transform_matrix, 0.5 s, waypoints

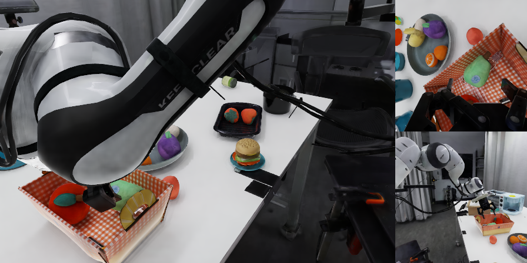R 690 12 125, -6 -56 -83, -45 76 -48, 88. Camera 464 398 458, 12 -86 -49, -99 -13 -3
matrix: -0.893 -0.447 -0.056 0.690 -0.344 0.757 -0.556 0.012 0.291 -0.477 -0.829 0.125; gripper: 0.088

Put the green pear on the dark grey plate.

matrix: -0.905 -0.420 -0.074 0.690 -0.307 0.762 -0.571 0.024 0.296 -0.494 -0.818 0.113
